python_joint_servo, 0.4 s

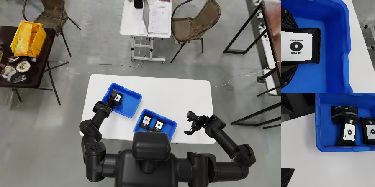R joints -13 -67 40 -98 -18 27 50, 307 -324 134, -2 41 -91, 92 -35 -18, 104. L joints -39 26 -51 -44 38 22 -6, 549 275 30, 56 -14 -82, -36 -93 -9, 73. Camera 23 33 1507, 37 2 -93, 6 -100 1
right.servo_j([-0.230, -1.163, 0.699, -1.708, -0.312, 0.466, 0.881])
right.gripper.move(0.104)
left.servo_j([-0.674, 0.451, -0.898, -0.767, 0.659, 0.386, -0.113])
left.gripper.move(0.073)

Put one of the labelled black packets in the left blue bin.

right.servo_j([-0.232, -1.163, 0.700, -1.707, -0.311, 0.464, 0.883])
left.servo_j([-0.687, 0.432, -0.903, -0.732, 0.654, 0.379, -0.119])
left.gripper.move(0.090)
